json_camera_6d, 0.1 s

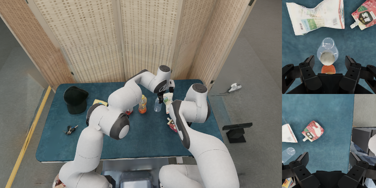R 266 160 1025, -2 58 82, 4 82 -58, 85. L 140 33 1258, -1 57 82, 7 82 -57, 65. Camera 1236, 0 -57 -82
{"right": {"position": [0.266, 0.160, 1.025], "rotation": [0.999, -0.020, 0.034, 0.035, 0.817, -0.575], "gripper": 0.085}, "left": {"position": [0.140, 0.033, 1.258], "rotation": [0.997, -0.053, 0.049, 0.071, 0.817, -0.572], "gripper": 0.065}}

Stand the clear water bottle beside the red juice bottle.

{"right": {"position": [0.266, 0.160, 1.025], "rotation": [0.999, -0.018, 0.032, 0.034, 0.817, -0.575], "gripper": 0.085}, "left": {"position": [0.143, 0.032, 1.265], "rotation": [0.997, -0.057, 0.046, 0.073, 0.820, -0.567], "gripper": 0.061}}
